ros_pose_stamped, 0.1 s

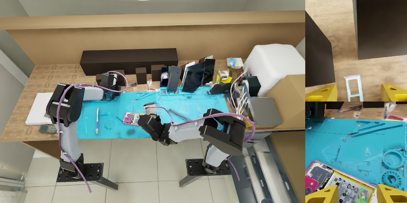R 261 -14 90, 83 27 -49, 25 -96 -12, 32. L 492 185 15, 67 -7 -74, -9 -100 0, 37. Camera -143 -33 850, 54 -2 -84, -4 -100 0
right_pose: {position: {x: 0.2610, y: -0.0142, z: 0.0898}, orientation: {x: -0.858, y: -0.079, z: -0.494, w: 0.113}}
right_gripper: {position: 0.0322}
left_pose: {position: {x: 0.4917, y: 0.1854, z: 0.0153}, orientation: {x: 0.931, y: -0.043, z: 0.363, w: 0.019}}
left_gripper: {position: 0.0372}

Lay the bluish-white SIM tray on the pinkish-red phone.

right_pose: {position: {x: 0.2585, y: -0.0529, z: 0.1117}, orientation: {x: -0.857, y: -0.084, z: -0.495, w: 0.118}}
right_gripper: {position: 0.0372}
left_pose: {position: {x: 0.4860, y: 0.1866, z: 0.0015}, orientation: {x: 0.931, y: -0.040, z: 0.364, w: 0.015}}
left_gripper: {position: 0.0381}
